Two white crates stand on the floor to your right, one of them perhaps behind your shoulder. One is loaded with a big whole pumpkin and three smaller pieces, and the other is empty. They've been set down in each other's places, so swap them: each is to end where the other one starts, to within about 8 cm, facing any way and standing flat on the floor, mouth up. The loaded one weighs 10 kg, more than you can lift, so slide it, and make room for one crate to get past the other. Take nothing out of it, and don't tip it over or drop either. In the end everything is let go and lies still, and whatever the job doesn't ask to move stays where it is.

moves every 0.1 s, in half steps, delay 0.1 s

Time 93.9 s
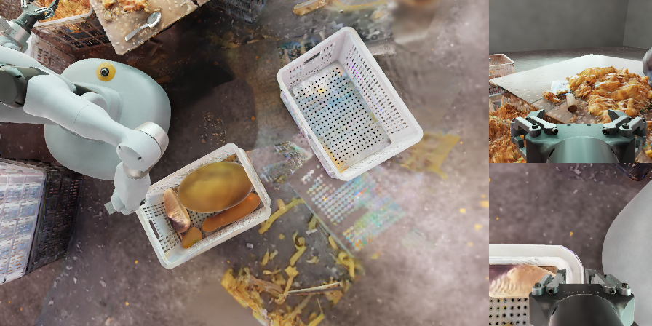C582 R342803223470595498455488588032e414666264 L268752435539528588591499459102e207728283

R536484415484492495500
R538490415486490495500e498492494
R536490413486490495500
R537498417486490495500
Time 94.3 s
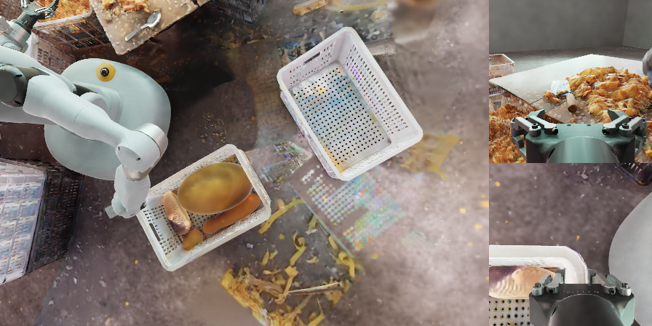C582 R342802219469595496453489588033e413666263 L268752435539528588591499459102e207728283

R540498405486488495500
R540498401484488493500
R537494395482488493500
R537492387480488493490e489494479
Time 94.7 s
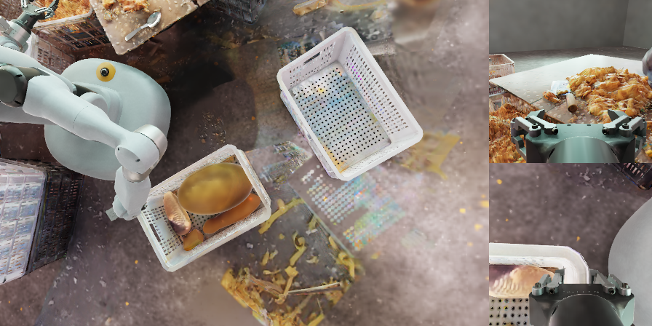C582 R341802217468595496450486585038e413666262 L268752435539528588591499459102e207728283

R539492391482488493493e491492483
R547494365480484493500e484492473
R549492364478486493500e486492475
R549492364473490492500e489492479
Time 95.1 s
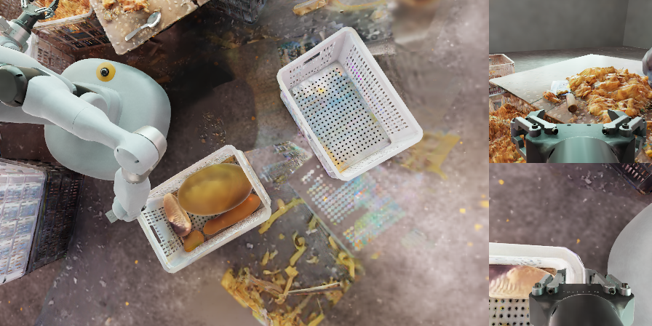C582 R341801217466594497448483584033e413665262 L268752435539528588591499459102e207728283

R548492375475490490500
R560494350471488488500e486494477
R548490373475488492500e487492479
R500500500500500500507
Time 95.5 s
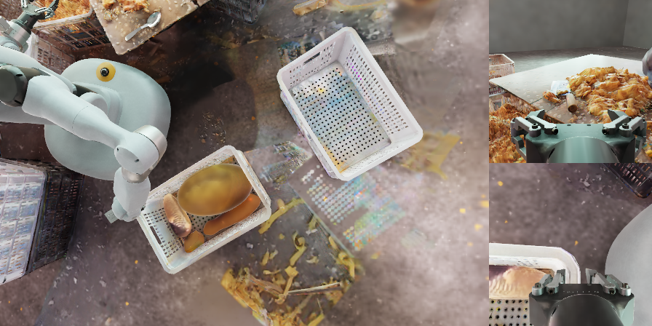C582 R340801215465594497446483582033e413665262 L268752435539528588591499459102e207728283

R500500500500500500500
R514506465496496498500
R509504487
R506502498
